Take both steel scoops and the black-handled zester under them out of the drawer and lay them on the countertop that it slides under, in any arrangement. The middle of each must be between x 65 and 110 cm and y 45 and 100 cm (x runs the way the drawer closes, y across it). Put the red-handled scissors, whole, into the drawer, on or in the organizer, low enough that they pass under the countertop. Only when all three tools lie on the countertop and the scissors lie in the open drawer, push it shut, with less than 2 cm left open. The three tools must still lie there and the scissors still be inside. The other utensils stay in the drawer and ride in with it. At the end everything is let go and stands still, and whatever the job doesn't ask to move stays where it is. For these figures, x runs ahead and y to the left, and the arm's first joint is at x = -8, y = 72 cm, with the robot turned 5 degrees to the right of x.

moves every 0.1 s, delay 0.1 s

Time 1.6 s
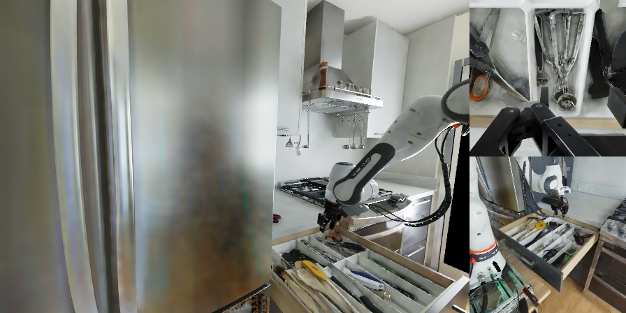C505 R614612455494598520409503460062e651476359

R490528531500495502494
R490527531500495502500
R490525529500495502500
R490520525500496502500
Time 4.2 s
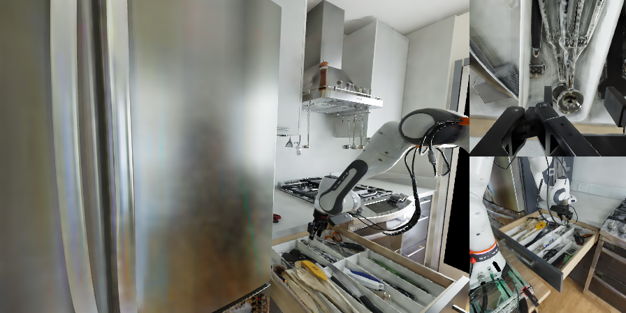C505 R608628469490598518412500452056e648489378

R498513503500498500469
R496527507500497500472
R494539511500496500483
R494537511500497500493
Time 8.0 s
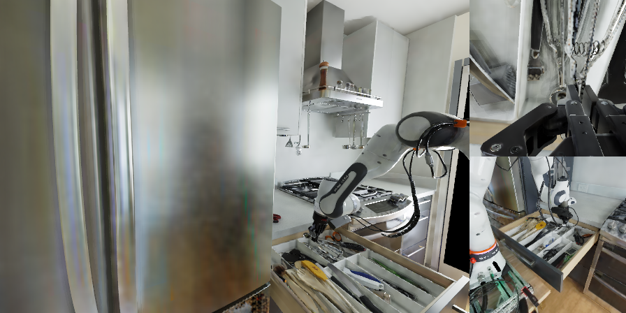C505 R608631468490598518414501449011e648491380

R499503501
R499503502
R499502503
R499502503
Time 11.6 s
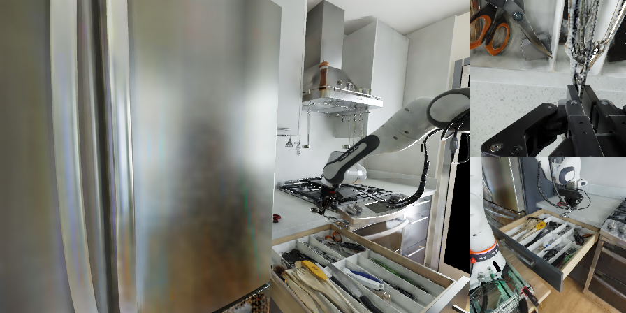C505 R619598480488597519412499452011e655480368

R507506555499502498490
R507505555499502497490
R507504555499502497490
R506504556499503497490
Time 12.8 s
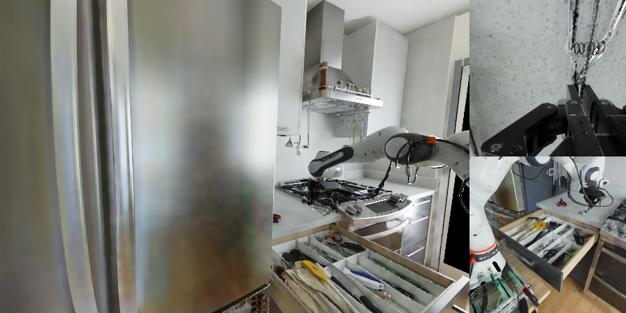C505 R621601520488598518410497456011e654508394

R506509531500503496490
R505507524500503496490
R505508518500503496490
R505509513500503496490
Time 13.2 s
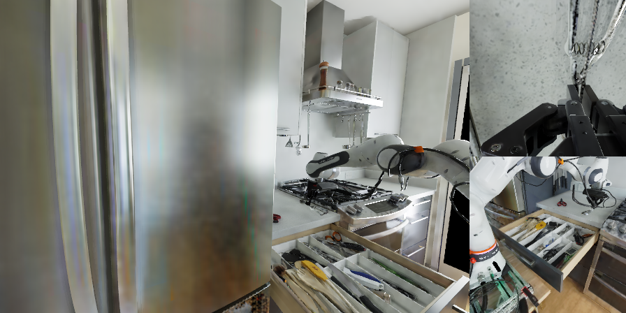C505 R622604526488598518410497456011e653516399

R506509510500503496490
R506509508500502496490
R507509507500502496490
R507507506500502496490
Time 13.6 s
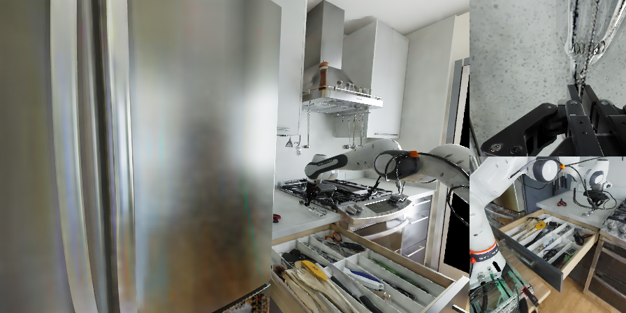C505 R621607528488598518410497456011e653520400

R507506504500502496490
R506505504500502496490
R506504503500502496490
R506504502500502496490
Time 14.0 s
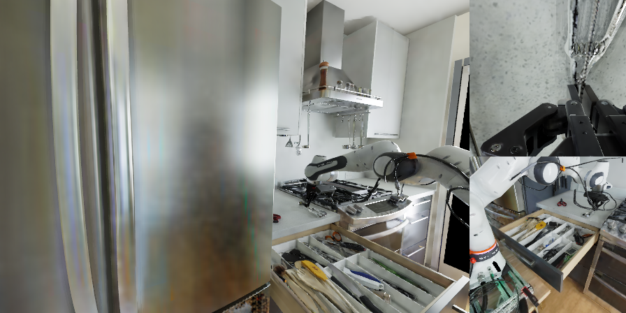C505 R621608529487598518410496456010e653522401

R507504502500502496520
R507504502500502496520
R507503502500502496520
R507503502500502496511
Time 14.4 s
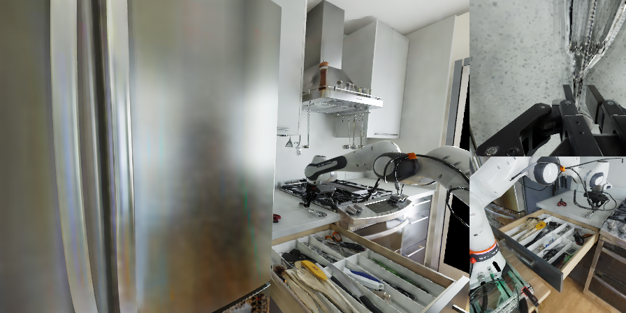C505 R622608529488598518410497456029e652522401

R505502502500502496500
R503501501500502497500
hold
hold
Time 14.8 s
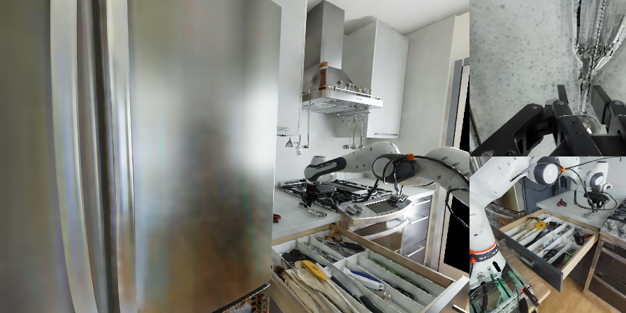C505 R623609529492598518409500458031e652523401

hold
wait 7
R500494499
R500488499
R499476492
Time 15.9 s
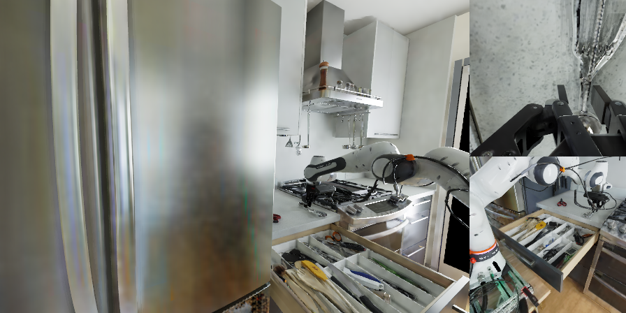C505 R623608530492598519409501458031e652522401

R497465485500499501500
R494468469499498501500
R492476453498496501500
R491486446498496501500
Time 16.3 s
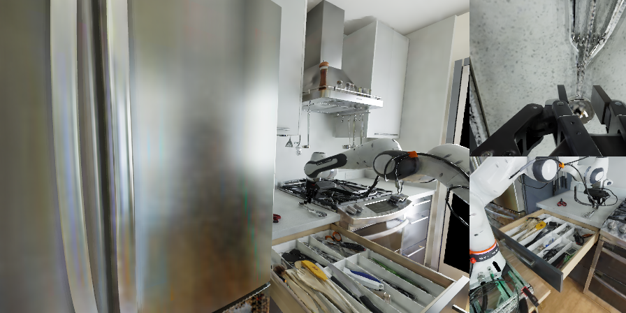C505 R622601527492598519410501457031e652517398

R491493441499496501507
R492497437500496501507
R493498434500496501505
R493498431500495502500
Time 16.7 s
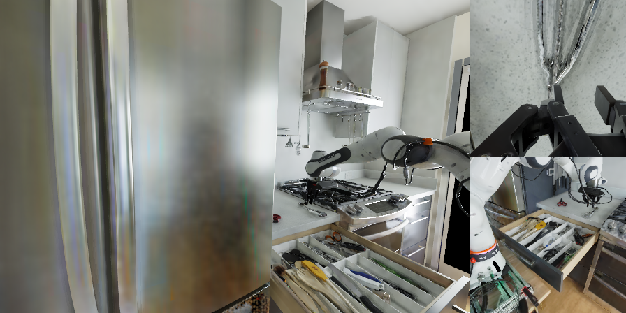C505 R619601515492598517411501454038e652504392

R493497430500495502500
R494496430501495502500
R494496431501495502507
R494496431501495502507
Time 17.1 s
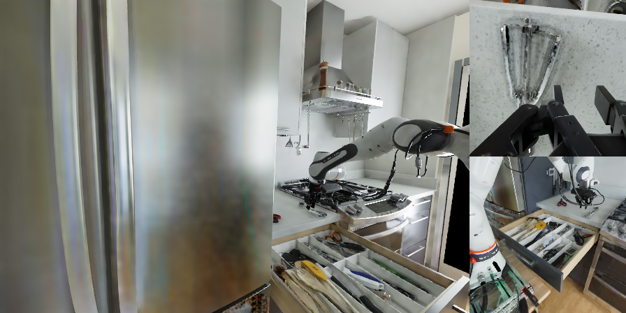C505 R616601500492598516413501451039e653494383

R493497431501495502506
R493502433502495502500
R494508435502495502500
R495512438502495502500
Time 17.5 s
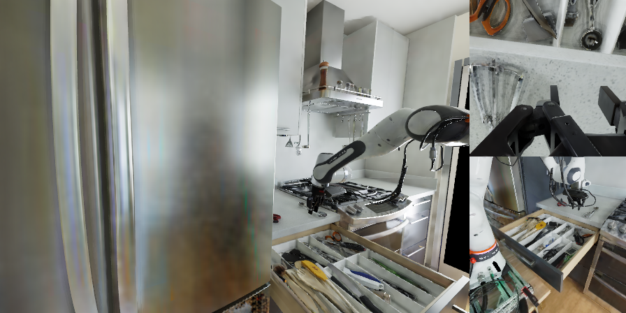C505 R613603485491598516415501447045e653486376

R496523448502496502500
R497531458502497502500
R497536467502497502500
R497539477502498502500
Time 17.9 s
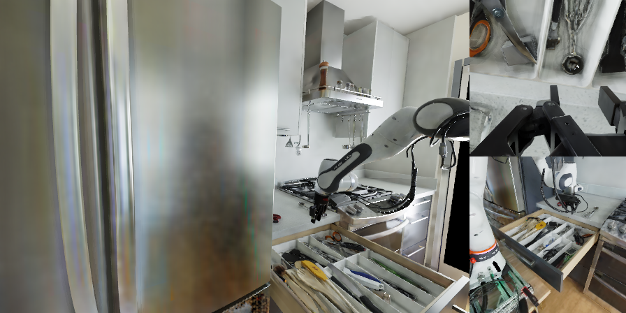C505 R611611474490598515417500445045e653484373

R497539486502498502500
R498537493
R499532497
R500525499
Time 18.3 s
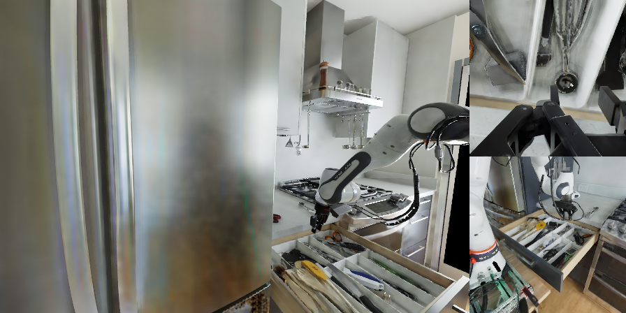C505 R610622471489598515417499445045e652487376

R500519500
R499515500
R498512501
R498510502
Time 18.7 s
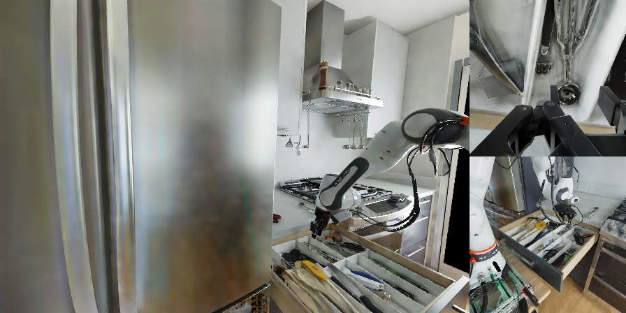C505 R611628470489598514417499444045e651489379

R498510502
R499510503
R499511503
R499508502
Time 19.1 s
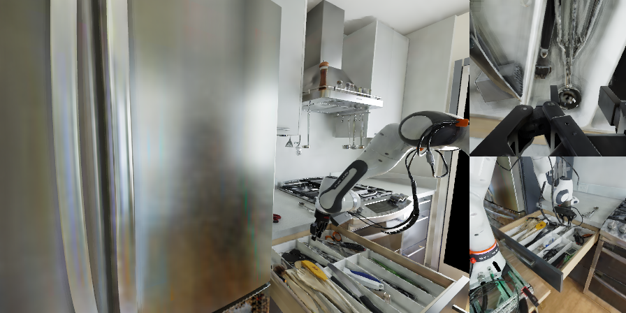C505 R611630470489598514417499444045e651491381

R498505502
R498502502
R498500502
hold
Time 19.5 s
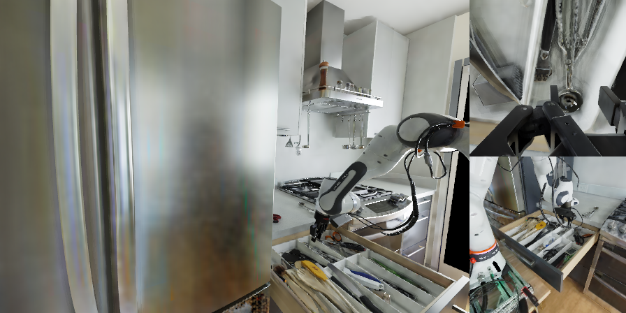C505 R610632471489598514417499444045e651492382

hold
hold
R500501498
R501501497
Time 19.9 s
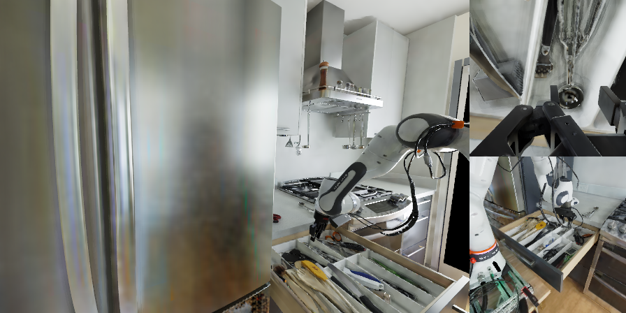C505 R610632472488598516418500443045e650492382

R501500496
R502500496
R501499497
R501498498
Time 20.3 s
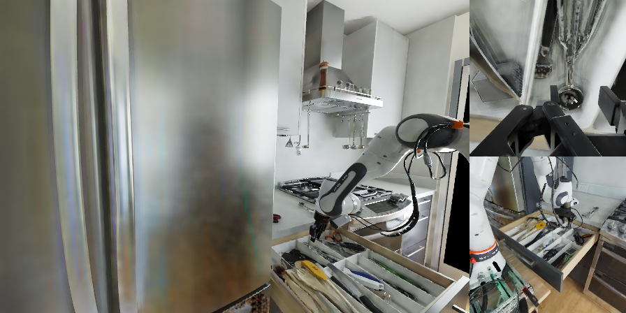C505 R610632471488598517418500443045e650492382

R501498499
R501497499
R501497499
R501497499
R501497499
R501498499
hold
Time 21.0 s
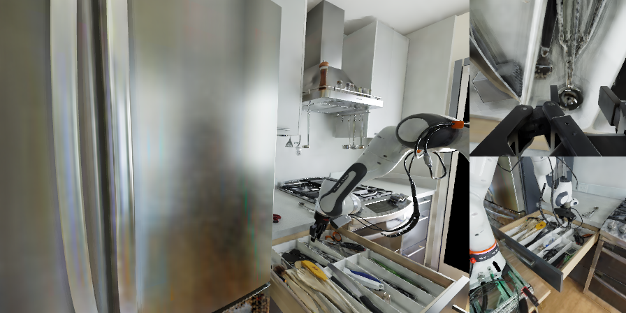C505 R610632471488598517417500444045e650492382

hold
hold
hold
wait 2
R499507501500500500478
